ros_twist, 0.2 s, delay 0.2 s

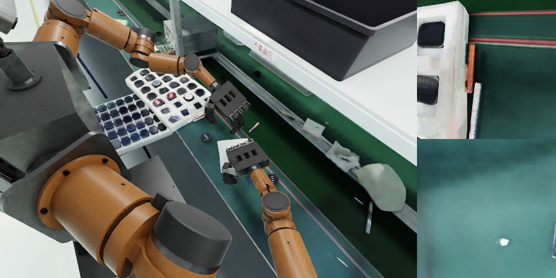R 389 -278 31, -11 -24 -97, -81 -54 22, 81, tips -95 -68 154, -126 -151 150, -103 -172 148, -37 -90 42, -19 -109 34. L 479 -40 73, -11 27 -96, 77 -58 -25, 81, tips -95 67 155, -125 151 153, -101 171 151, -37 91 42, -18 109 35. Camera 70 -559 823, 32 51 -80, 84 -54 0

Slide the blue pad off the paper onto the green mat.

right_twist: {linear: {x: 0.009, y: -0.007, z: 0.000}, angular: {x: 0.00, y: 0.01, z: 0.08}}
right_gripper: {position: 0.079}
right_thumb: {thumb_x: 0.000, thumb_y: 0.000, thumb_z: 0.000}
right_index: {index_x: 0.000, index_y: 0.000, index_z: 0.000}
right_middle: {middle_x: 0.000, middle_y: 0.000, middle_z: 0.000}
right_ring: {ring_x: 0.000, ring_y: 0.000, ring_z: 0.000}
right_little: {little_x: 0.000, little_y: 0.000, little_z: 0.000}
left_twist: {linear: {x: 0.000, y: 0.000, z: 0.000}, angular: {x: 0.00, y: 0.00, z: 0.00}}
left_gripper: {position: 0.080}
left_thumb: {thumb_x: 0.000, thumb_y: 0.000, thumb_z: 0.000}
left_index: {index_x: 0.000, index_y: 0.000, index_z: 0.000}
left_middle: {middle_x: 0.000, middle_y: 0.000, middle_z: 0.000}
left_ring: {ring_x: 0.000, ring_y: 0.000, ring_z: 0.000}
left_little: {little_x: 0.000, little_y: 0.000, little_z: 0.000}
